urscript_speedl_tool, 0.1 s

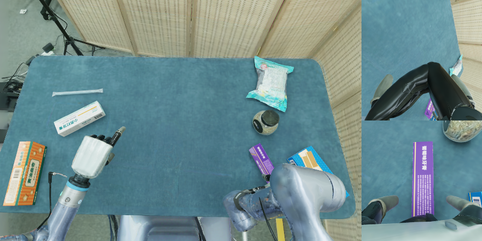R 335 772 96, -19 88 43, 91 0 40, 70, tips -9 86 124, -24 147 136, -25 77 86, -40 78 73, -56 70 69. L -195 632 164, 44 74 51, 45 -68 58, 96, tips 11 69 133, 25 153 141, 32 71 98, 44 75 81, 57 70 67. Camera 850, 0 94 35, 100 0 0

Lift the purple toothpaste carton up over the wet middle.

speedl(in_tool([-0.021, 0.003, 0.073, -0.02, 0.02, 0.00]), a=5) # right
rq_move(89) # right
set_thumb([0.000, 0.000, 0.000]) # right
set_index([0.000, 0.000, 0.000]) # right
set_middle([0.000, 0.000, 0.000]) # right
set_ring([0.000, 0.000, 0.000]) # right
set_little([0.000, 0.000, 0.000]) # right
speedl(in_tool([0.000, 0.000, 0.000, 0.00, 0.00, 0.00]), a=5) # left
rq_move(0) # left
set_thumb([0.000, 0.000, 0.000]) # left
set_index([0.000, 0.000, 0.000]) # left
set_middle([0.000, 0.000, 0.000]) # left
set_ring([0.000, 0.000, 0.000]) # left
set_little([0.000, 0.000, 0.000]) # left
